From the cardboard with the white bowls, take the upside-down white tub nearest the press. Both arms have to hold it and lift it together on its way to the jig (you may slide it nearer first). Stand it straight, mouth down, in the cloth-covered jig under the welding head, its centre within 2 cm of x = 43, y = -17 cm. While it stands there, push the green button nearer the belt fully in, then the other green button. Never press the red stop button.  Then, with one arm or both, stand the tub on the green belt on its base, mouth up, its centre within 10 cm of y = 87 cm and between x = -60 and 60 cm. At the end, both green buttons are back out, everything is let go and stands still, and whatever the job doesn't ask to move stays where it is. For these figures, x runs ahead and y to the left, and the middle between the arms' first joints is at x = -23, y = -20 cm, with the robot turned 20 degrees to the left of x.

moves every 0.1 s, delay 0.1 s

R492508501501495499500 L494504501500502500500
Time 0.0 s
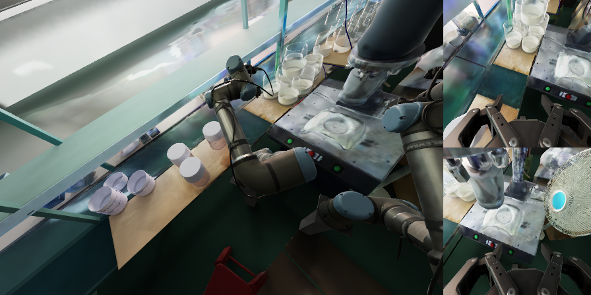C551 R661640363525587543587499451088 L515640447524587543587501450087

R485516502502490499500 L488507502499503500500
R468532506505480498500 L474515505498507501500
R458542509507473498500 L465520506497510502500
R448549514508468499500 L454526508497513502500
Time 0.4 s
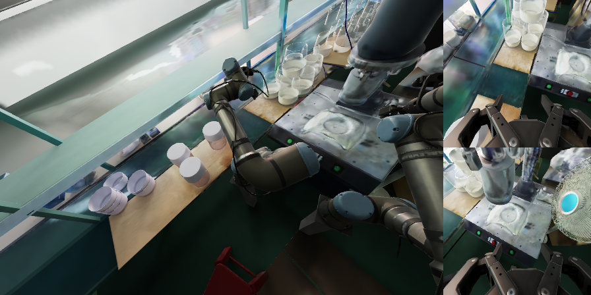C551 R653647364519585549594499466088 L509643448525588540584501445087

R447547516508467499500 L452527508496513502500
R444543521508467500500 L449528508496513502500
R443541524508467500500 L450528507496513503500
R442535531507468502500 L449527505497513503500
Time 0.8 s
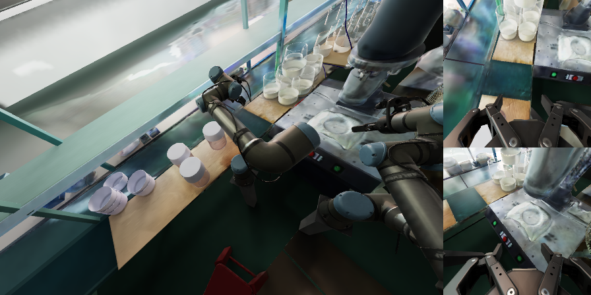C551 R634664371497579561600499506088 L492653451529590532573500432087

R442532534506469502500 L449527505497513503500
R442523540504471502500 L448527504497512503500
R442518543504473502500 L448527503497512503500
R443511547503475502500 L448525502498512503500
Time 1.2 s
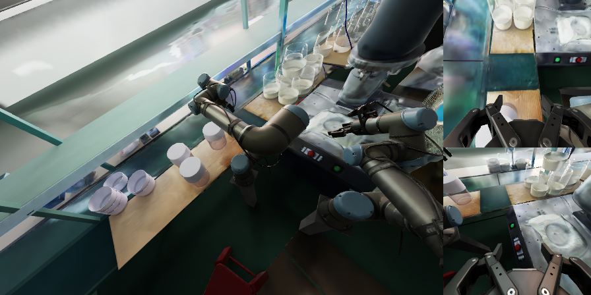C551 R613674384471574561590500543088 L473663453530593523562500421087

R443508547503476502500 L448525501498512503500
R443506547502476502500 L447525500498512504500
R442506546502476502500 L447525499497511504500
R441506545502476503500 L447524497498511504500
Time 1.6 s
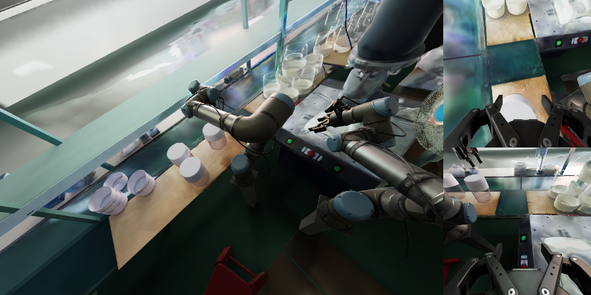C551 R593678401452571551573500569088 L454672453529594516549500413087

R440506544502477502500 L447523495498510504500
R440506543502477503500 L447522492499510504500
R440505543502477502500 L446521490498509504500
R440505542501477503500 L447520486498508504500
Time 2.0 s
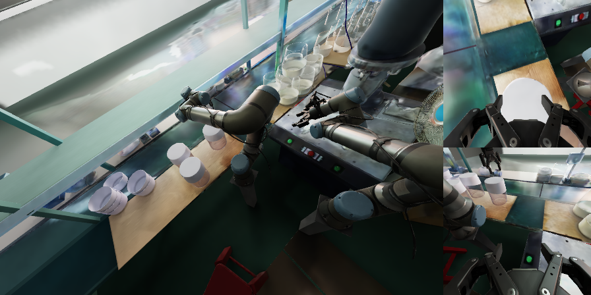C551 R571680417436568536550500587088 L435681451526596510537500407087

R439505541501477502500 L447519483498507504500
R440506539501478503500 L451516479499506504500
R441505538501478503500 L455513477499504503500
R454504530500483502500 L467508480499502502500
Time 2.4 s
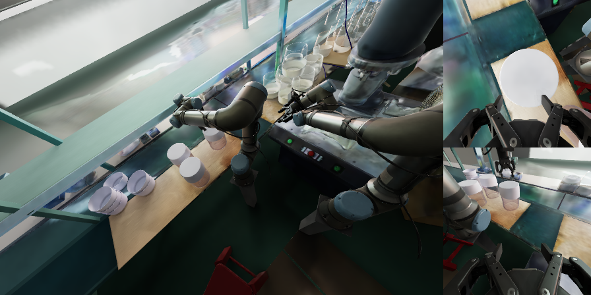C551 R550681432427566518523500597088 L417687445522597507529500404087

R465503523500487501500 L477506485
R483503510500494500500 L489502493
R492501505 L495501497
hold
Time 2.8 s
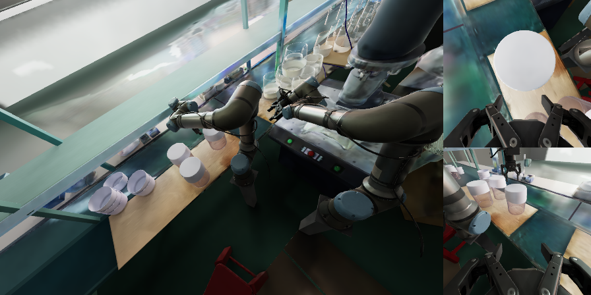C551 R538682440424564507509500600088 L409689440521598506528499404087

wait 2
L499507498
L499515497
L502525496
L505530496
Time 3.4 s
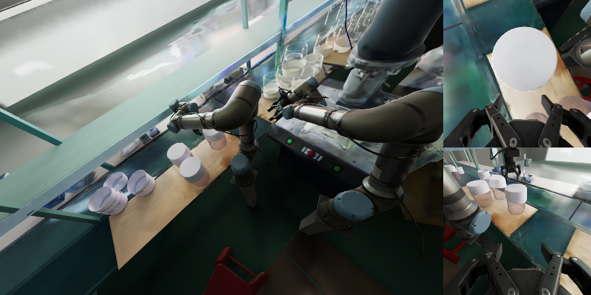C551 R538682440424565507509500600088 L409692440521598506528500404087

L507528496
L508523497
L505512499
L503506500
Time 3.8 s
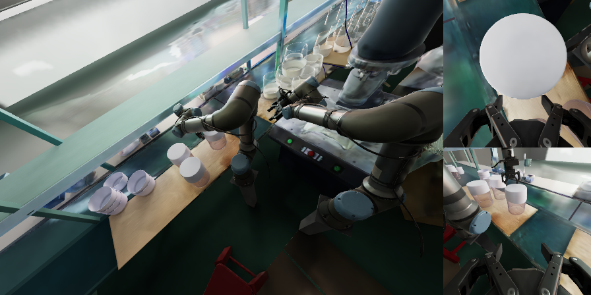C551 R538682440424565507509500600088 L411701438521598506528500404087

hold
hold
R494505504500498501500 L510501503
R488510509500496502500 L519501506
R475521518500493504500 L539500510501498499500
